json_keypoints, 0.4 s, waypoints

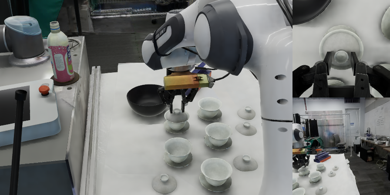R 649 167 89, 0 0 -100, 16 -99 0, 34. Camera -253 203 732, 83 6 -55, 5 -100 -4
{"arm": {"points": [648.2, 166.7, 209.4, 644.4, 193.7, 89.5, 652.7, 140.8, 89.3]}}

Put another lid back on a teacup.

{"arm": {"points": [653.8, 148.4, 233.4, 646.3, 200.3, 113.4, 661.9, 96.5, 113.5]}}
